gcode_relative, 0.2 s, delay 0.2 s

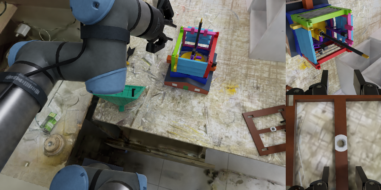R 400 -438 33, -15 34 -93, 92 40 0, 33. L 479 74 443, 52 -33 -78, 79 -15 59, 33. Camera 91 7 885, 36 21 -91, 23 -96 -13

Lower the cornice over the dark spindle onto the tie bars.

T1 G91 G1 X-0.1 Y0.7 Z-1.9 A0.0 B0.0 C0.0 S32.8
T2 G91 G1 X0.0 Y0.0 Z0.0 A0.0 B0.0 C0.0 S32.8
